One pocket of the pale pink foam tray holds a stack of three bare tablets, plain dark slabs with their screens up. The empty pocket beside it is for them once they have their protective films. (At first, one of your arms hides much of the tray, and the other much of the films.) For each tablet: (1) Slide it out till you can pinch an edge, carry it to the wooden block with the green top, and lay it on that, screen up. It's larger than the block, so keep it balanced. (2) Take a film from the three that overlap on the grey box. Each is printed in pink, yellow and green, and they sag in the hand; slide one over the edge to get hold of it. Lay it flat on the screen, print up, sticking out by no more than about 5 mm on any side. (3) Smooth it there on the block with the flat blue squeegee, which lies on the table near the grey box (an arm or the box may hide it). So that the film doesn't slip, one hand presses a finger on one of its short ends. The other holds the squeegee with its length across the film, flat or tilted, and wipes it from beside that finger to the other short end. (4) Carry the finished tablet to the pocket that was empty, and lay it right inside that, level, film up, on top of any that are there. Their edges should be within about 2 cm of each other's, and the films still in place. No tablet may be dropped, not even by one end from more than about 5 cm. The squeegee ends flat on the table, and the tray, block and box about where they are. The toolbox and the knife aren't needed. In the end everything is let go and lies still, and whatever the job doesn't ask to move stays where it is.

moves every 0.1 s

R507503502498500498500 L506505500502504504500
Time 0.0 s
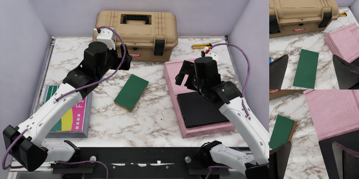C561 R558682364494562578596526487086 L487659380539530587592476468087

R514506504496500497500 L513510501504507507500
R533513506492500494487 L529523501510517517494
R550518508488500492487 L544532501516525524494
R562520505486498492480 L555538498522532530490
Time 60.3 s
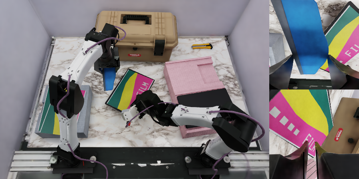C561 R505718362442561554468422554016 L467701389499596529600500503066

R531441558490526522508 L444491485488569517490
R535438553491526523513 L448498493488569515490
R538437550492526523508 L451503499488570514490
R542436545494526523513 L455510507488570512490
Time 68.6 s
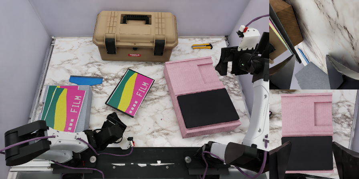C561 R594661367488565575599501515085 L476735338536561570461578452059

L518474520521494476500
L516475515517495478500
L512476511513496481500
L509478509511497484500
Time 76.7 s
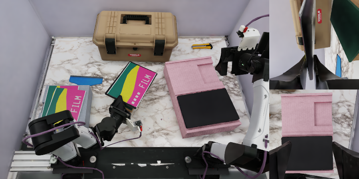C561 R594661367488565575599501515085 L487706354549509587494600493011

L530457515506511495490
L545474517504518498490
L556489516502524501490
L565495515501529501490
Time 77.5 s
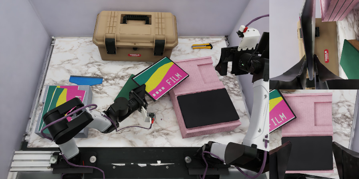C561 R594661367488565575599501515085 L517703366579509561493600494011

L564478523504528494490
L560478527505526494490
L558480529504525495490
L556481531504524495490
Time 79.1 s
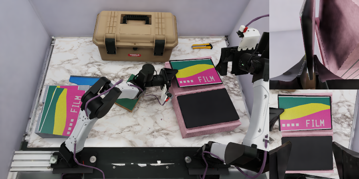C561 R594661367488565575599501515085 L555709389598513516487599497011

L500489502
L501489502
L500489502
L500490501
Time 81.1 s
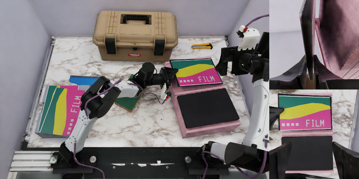C561 R594661367488565575599501515085 L555709390598514515487599496011

L500494500
L500495500
L500497500
hold
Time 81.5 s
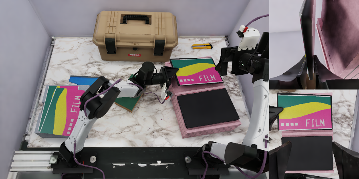C561 R594661367488565575599501515085 L555707390598513515488599497011

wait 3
L499505501501500499490
L498508501
L498511500
L498517500
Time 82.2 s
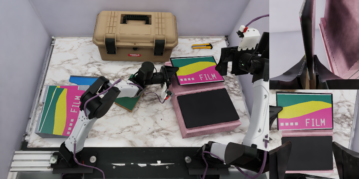C561 R594661367488565575599501515085 L555705390598510515490599499011

L498523500
L498529500
L497531500497500502490
L497533500496500503507
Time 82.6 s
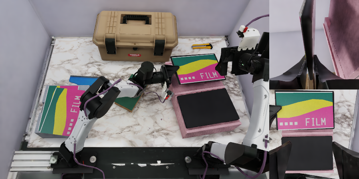C561 R594661367488565575599501515085 L555703390599507515493600502011

L497536500495500504500
L497539500494500505514
L497542499493500506500
L496545500492500511508
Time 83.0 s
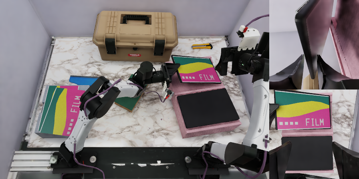C561 R594661367488565575599501515085 L556699390599502515497600506025

L496552500490500518500
L495557500488500524507
L495558499486499528507
L495557497486499529513
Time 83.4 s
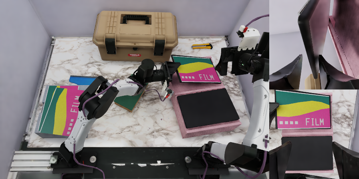C561 R594661367488565575599501515085 L556699391598509515489599507032

L494559495485499529508
L493560495486499526507
L491561495486499523500
L491560494486499520500
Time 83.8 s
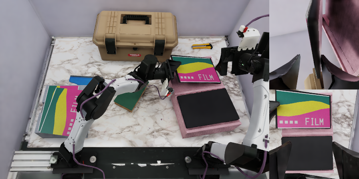C561 R594661367488565575599501515085 L555700392597521516478598505040

L492557493487499517500
L493552493488499515500
L493548494489499513500
L494545493489500512500
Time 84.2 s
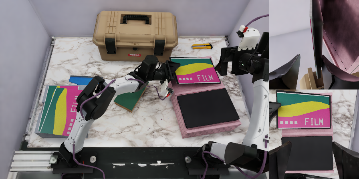C561 R594661367488565575599501515085 L555703392595526516474596503040

L494542494490500511500
L495539494491500510500
L495535495492500508500
L496530496493500507500
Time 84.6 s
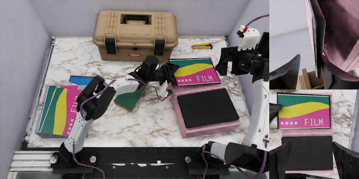C561 R594661367488565575599501515085 L554707391594531516469595499040

L497526496494500505500
L498522497495500504500
L499514497497500502500
L500507498
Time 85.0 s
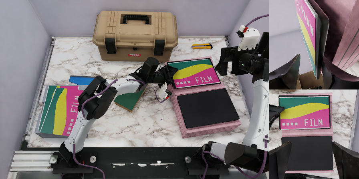C561 R594661367488565575599501515085 L553713391592536515465593495040

L500501498
L500499498
L500499498
L500498499
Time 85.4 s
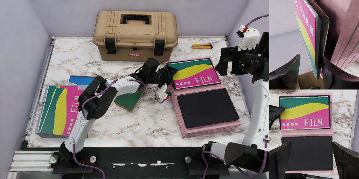C561 R594661367488565575599501515085 L553714390592536514464593495040

L501496500
L501496500
L501496500
L501496500
L501496500
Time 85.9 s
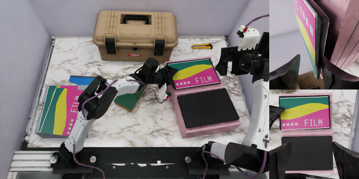C561 R594661367488565575599501515085 L553714390592536514464593495040

L501496500
L501496500
L501496500
R505506500498501501500 L497496500
R510512500497502502500 L494496499
R523529498492506504484 L485496498
R534546496489509506484 L477496496
R541557493486511508473 L468491494
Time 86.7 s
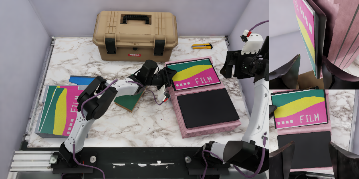C561 R601669365492570571600505507068 L551715388593534513466594496040

R542562491486511510484 L459490496499500502500
R539560487488511511475 L464490484
R537558484490511512485 L473490471500499501500
R531556481492510512478 L490497448500499498500
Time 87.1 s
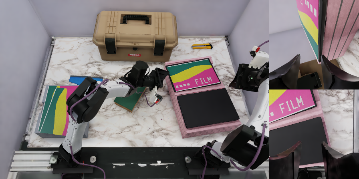C561 R613688358494580560598515490041 L541710383593532514468595497040

R527554480493509512487 L503509434499499497500
R517552486496506510488 L511517427498498496506
R510549493498503507500 L512517430498496495506
R504537501501500504500 L509511441499493494507
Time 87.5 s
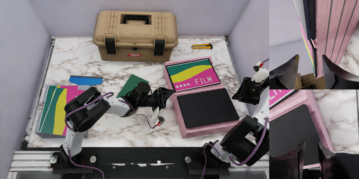C561 R618705352492584554595523479028 L546715357595528509472596499045

R503526505503498502500 L506504451500491493500
R504513506503499501500 L504501462500490493500
R503506505503499501500 L502501470499490494500
R502504504 L499503482499490497500
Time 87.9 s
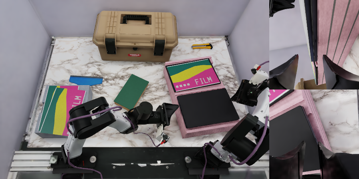C561 R619708353492583555595522480027 L550715339598519509480598500047

R500504502 L497507490498491499500
R499505501 L494511500497491502500
R499505500500499503500 L493515505497492504500
R499505500 L492517507497493505500
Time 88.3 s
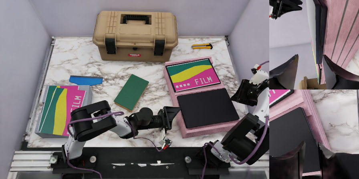C561 R619709354491582556595523481027 L551712336598514513486599501047

R499503499 L492519507497494506500
L492521507496495507500
L493522506496496507500
L494521505496496507500
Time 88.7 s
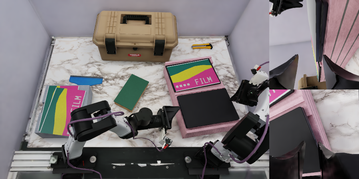C561 R619709354490582556595525481027 L550712337598514515485599500047

L495519502497498506500
L497516501497499505500
L498512501498500504500
L500508500
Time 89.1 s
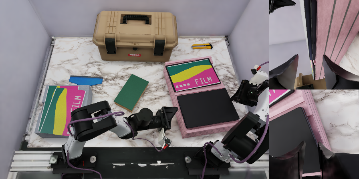C561 R619709354490582556595525481027 L549716338597519516481598497047

L500504500
hold
L501497500
L501497500
L501497500
L501497500
L501497501
L501497501
L501497501
L501497501
L501497501
L501497501
L501497501
L501497501
L501497501
L501497501
R499504499 L501497501
R500508499 L501497500
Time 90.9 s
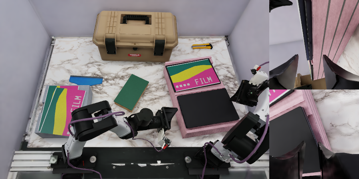C561 R619710353490582556595525481027 L549718338596521516479598497047

R500510500 L501497500
R502509502 L501497500
R505507505503500498500 L501497500
R506507506503500497500 L501498500
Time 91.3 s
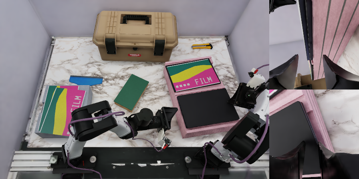C561 R618714352488583554594526480027 L549717338596521516480598497047

R506507507503500497500 L501498500
R506507507503500497500 L501498500
R506507507503500497500
R505508507502500498500
